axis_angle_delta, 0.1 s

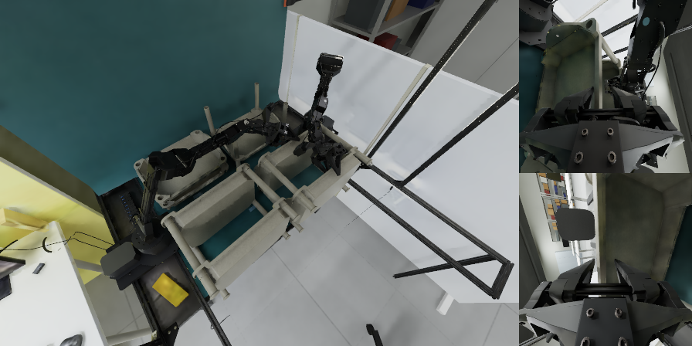R -314 -204 258, -85 25 -46, 47 -1 -88, 41. L -111 -194 277, -63 -70 -33, -48 2 88, 41. Camera -451 275 867, 43 -36 -83, -63 -77 0

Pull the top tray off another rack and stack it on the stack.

right position: -0.7 0.4 0.5; rotation: 0.47 0.88 0.02 0.8; gripper: 4.1
left position: -1.0 -0.7 -1.5; rotation: 0.97 0.15 -0.20 1.3; gripper: 4.0
